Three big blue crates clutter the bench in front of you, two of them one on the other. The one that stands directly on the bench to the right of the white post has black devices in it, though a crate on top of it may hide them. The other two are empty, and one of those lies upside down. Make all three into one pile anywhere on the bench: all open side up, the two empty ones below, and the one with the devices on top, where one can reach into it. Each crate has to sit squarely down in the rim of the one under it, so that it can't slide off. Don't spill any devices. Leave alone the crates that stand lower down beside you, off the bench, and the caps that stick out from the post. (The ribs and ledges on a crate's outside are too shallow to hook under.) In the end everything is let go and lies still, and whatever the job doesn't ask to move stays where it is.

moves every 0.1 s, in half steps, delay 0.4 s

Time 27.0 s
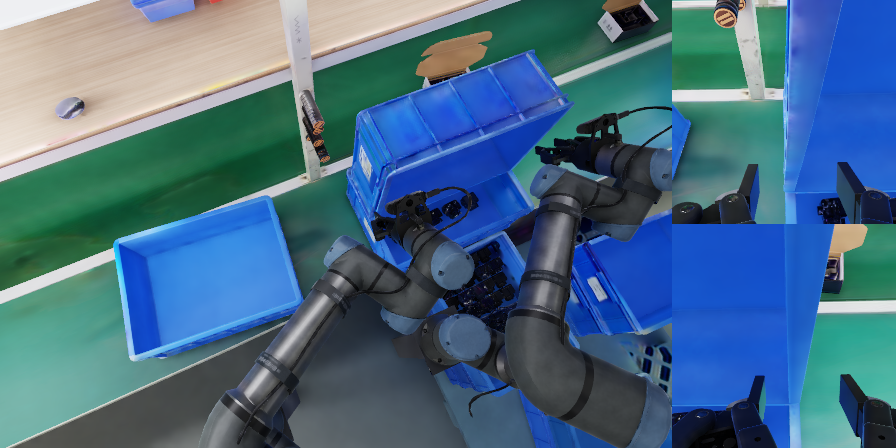C571 R638726380473575561592501540053 L531726334474574562592499539053

hold
R497502505504500502500 L496502507504500502500
R495506511507500504500 L493506514505500503500
R492510516509500504500 L491510518507500504500
R493510514507500504500 L491512518507500504500
R493510514507502504500 L491512518507500504500
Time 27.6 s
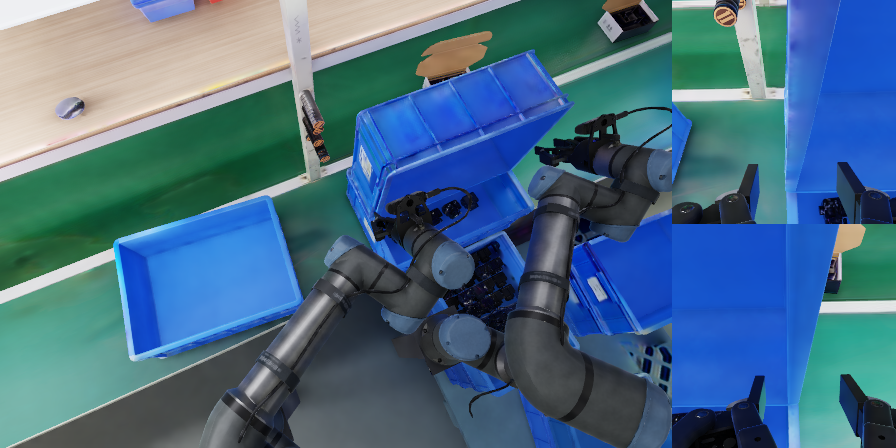C571 R638726380474574561592500539053 L531726334474574562592500539053

R492510516507502504500 L490512520507500504500
R492512516507500504500 L490510520507500504500
R492510516505500503500 L491510518507502504500
R493510514505500503500 L492510516507502504500
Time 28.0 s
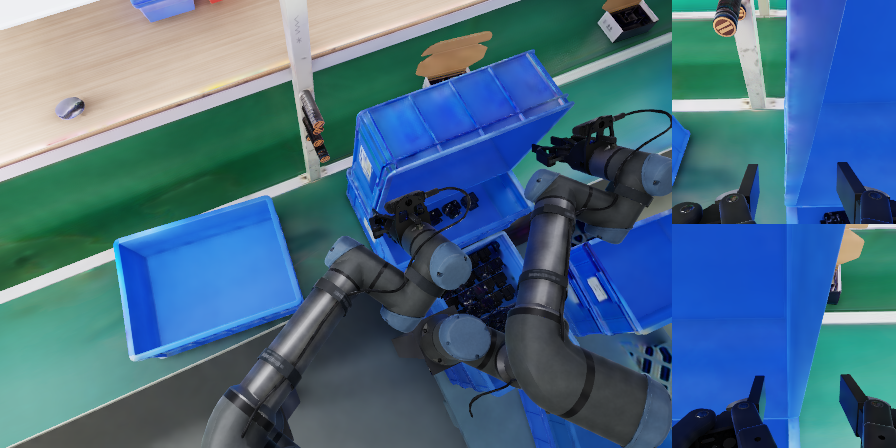C571 R636727383472571565592500539053 L530727337473571565592500539053

R494508513505500503500 L493510514505500503500
R497508512505500503500 L494508513505500503500
R496508509 L494508513
R497508510504502502500 L493508510504500502500
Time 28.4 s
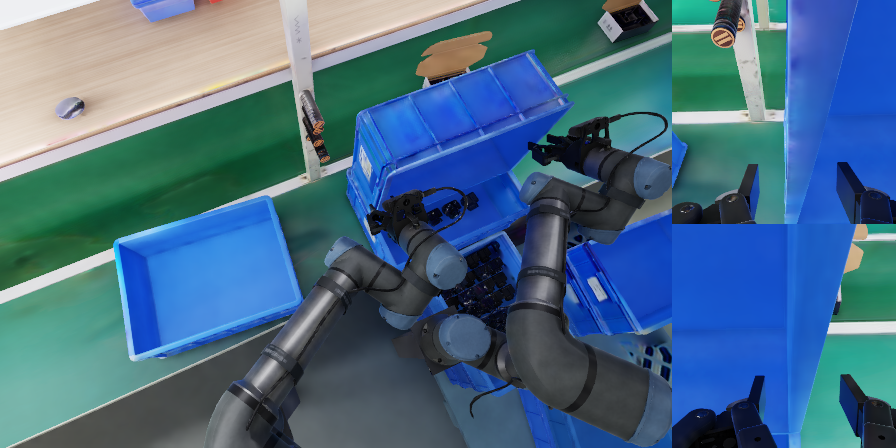C571 R635729386471567568592500539053 L528729341472567569592500539053

R496508509504500502500 L493508510504500502500
R498506508 L494506508
R496506507503500504500 L496506509503500504500
R496504507 L496506507
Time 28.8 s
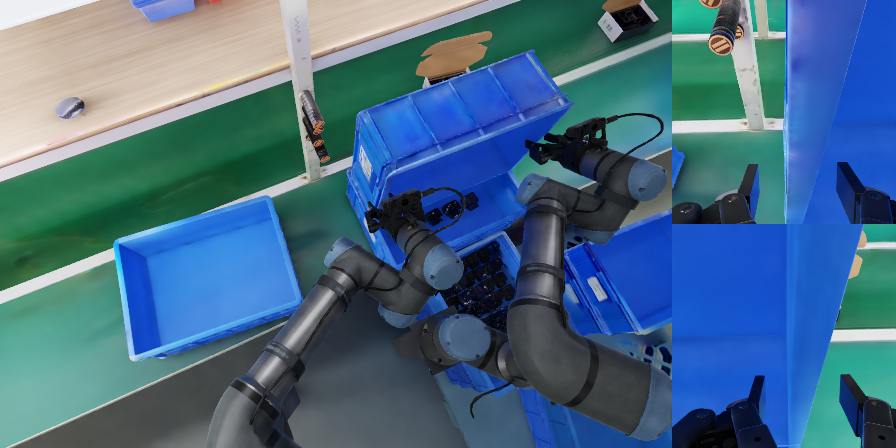C571 R634730388471564571592499538053 L528730343471564571592500538053

R497506505 L497506505
R497504505502500501500 L497504505502502501500
R498504504 L497504505
R497504505 L497506505502500501500
